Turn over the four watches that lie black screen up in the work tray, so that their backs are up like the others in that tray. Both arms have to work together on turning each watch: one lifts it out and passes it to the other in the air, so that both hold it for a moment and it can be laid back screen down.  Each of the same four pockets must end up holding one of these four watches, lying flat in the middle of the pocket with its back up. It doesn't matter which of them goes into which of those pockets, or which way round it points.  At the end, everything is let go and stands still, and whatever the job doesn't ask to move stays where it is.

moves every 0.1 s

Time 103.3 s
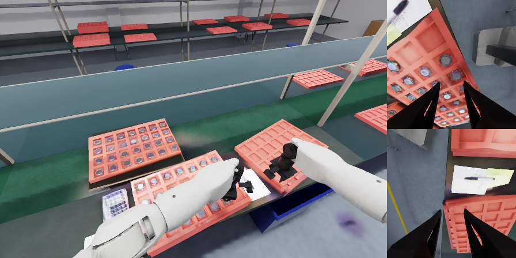C543 R605695369500600500454500589047e638612270 L540701349500600501491501400049e456636280 E500542

hold
hold
hold
hold
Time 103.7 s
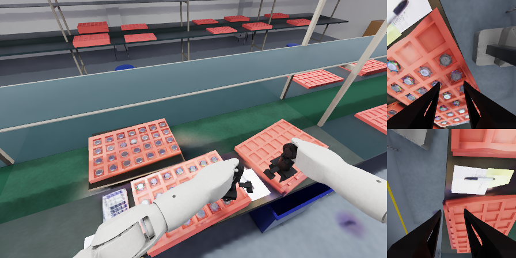C543 R605695369500600500454500589047e638612270 L540701349500600501491501400049e456636280 E500542

done
